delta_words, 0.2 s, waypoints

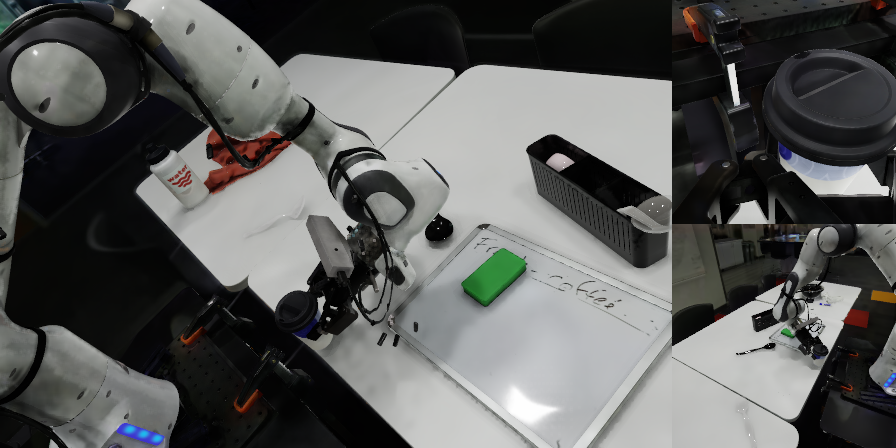R -321 598 464, -85 45 -27, -31 -2 95, 63. Camera 681, -28 63 73, 91 41 0

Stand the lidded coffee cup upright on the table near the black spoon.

R right 9 up 24 away 33 tipnear 1 cw 12 tipleft 1 open 1
